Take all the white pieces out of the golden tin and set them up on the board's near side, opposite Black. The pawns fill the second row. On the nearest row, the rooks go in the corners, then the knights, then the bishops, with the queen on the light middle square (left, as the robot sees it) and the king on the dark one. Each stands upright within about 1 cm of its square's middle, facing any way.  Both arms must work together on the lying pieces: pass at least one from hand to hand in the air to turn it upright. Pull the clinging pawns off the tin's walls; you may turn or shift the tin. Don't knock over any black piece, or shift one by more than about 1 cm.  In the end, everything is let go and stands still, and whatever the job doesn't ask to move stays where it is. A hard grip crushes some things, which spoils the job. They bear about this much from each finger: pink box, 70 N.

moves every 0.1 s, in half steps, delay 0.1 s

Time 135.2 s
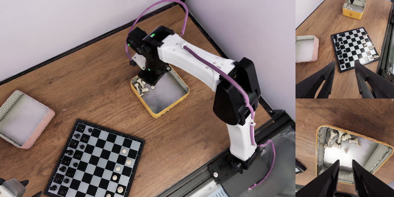C569 R509673332501600502562498579028 L429640239538575554583498444043

R503508497
hold
hold
hold
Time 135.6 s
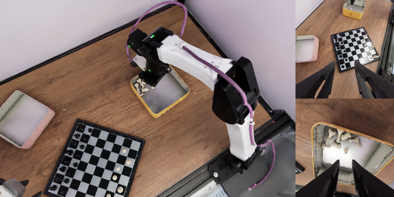C569 R509674332502600501562498579028 L429640239538575554583498444043

R502518500500500502493
R505532503500500500493
R505532503500500500495
R499526506
R494522507
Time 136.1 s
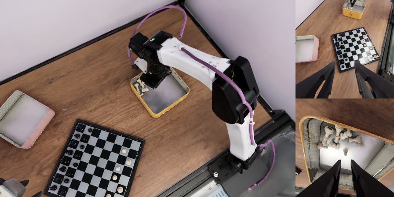C569 R511678331503600500562498579022 L429640239538575554583498444043

R495520505
R497520503
R497520503
R497516503
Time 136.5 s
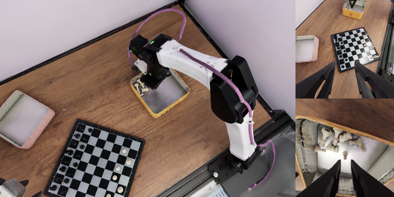C569 R510681332502600501562498579022 L429640239538575554583498444043

R495516503
R496516501
R496516499
R496510499
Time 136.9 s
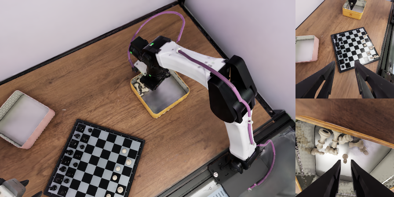C569 R510684332502600501562498579022 L429640239538575554583498444043

R496506499
R496502499
hold
hold
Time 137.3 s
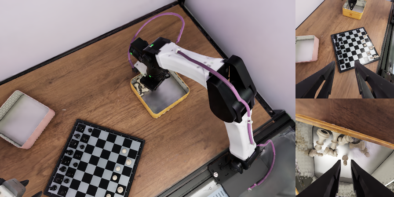C569 R510685332502600501562498579022 L429640239538575554583498444043

hold
hold
R499500498500500502483
R498498500500502502483
R498498500500502502491
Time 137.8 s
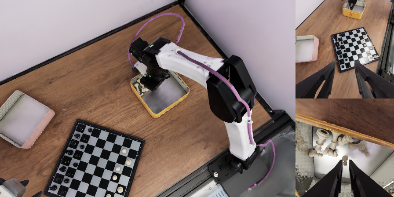C569 R510685332502600501562498579011 L429640239538575554583498444043

hold
R498498500
hold
R498476500
R496456499
R497420497
R496384499
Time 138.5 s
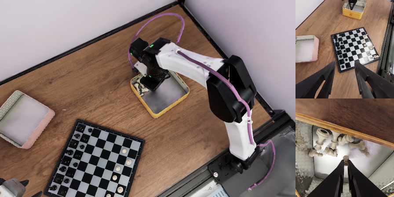C569 R510685332502600501562498579007 L429640239538575554583498444043

R487382474501496502500
R486396445500494500500
R487416425498492500500
R476436410500490500500
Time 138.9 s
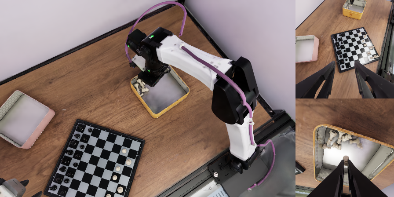C569 R508673330501600501561498580007 L429640239538575554583498444043

R472450407502490500500
R475464406502490500500
R475472406500490500500
R474476410502492500500
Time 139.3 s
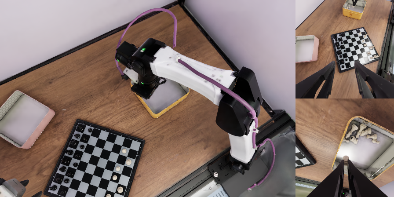C569 R502669316502600501554498584007 L429640239538575554583498444043

R473476414501492502500
R471474413503492505500
R469472413503492505500
R469472415503492507500
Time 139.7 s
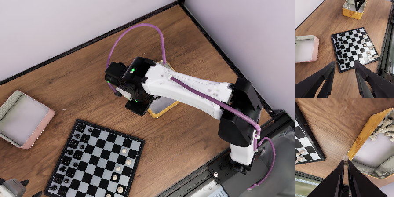C569 R498669302504600500548498588007 L429640239538575554583498444043

R467474414503492507500
R469476413503494505500
R467476414503494507500
R467474414503494507500
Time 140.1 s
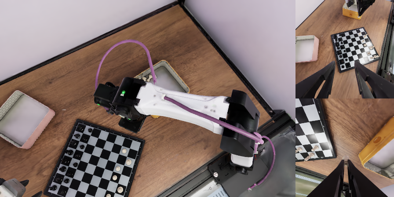C569 R493669288504600500541498591007 L429640239538575554583498444043

R466474416503492507500
R464474418503492507500
R460474417503492507500
R456476416503492507500
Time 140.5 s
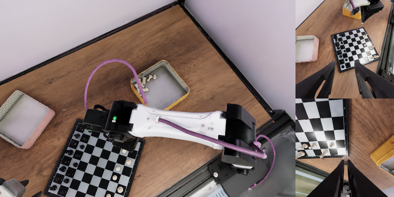C569 R489668274503600501535498594007 L429640239538575554583498444043

R458484416501494504500
R466494416500494498500
R471496415501494496500
R471494415501492496500
